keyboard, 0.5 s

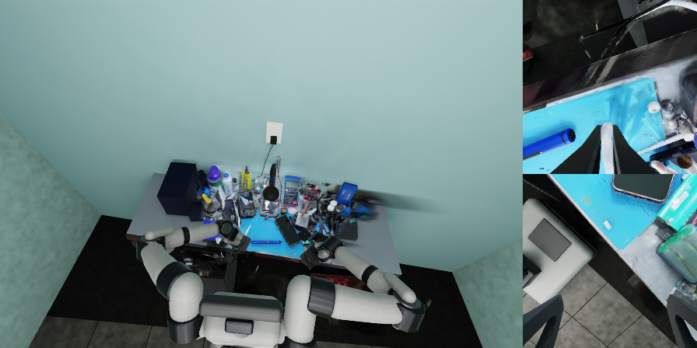R 250 1084 401, -17 97 20, 77 0 64, 84. L -73 1158 484, 5 97 23, -89 -7 45, 9. Camera 1203, 2 78 63, 100 -3 0

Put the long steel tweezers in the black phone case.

L> a1 r2 w6 q2 j1 x9
